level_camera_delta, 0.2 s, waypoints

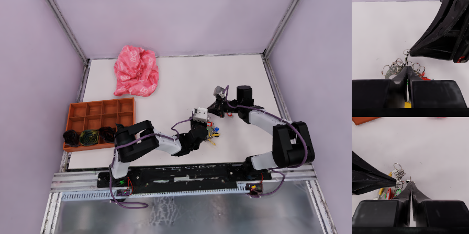R 156 839 482, -90 35 27, 29 2 96, 3. L 131 847 446, 31 15 94, 95 -14 -29, 2. Camera 947, 0 89 47, 100 0 0

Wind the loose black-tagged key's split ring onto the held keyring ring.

R497502501500501499497 L500500500500500500498
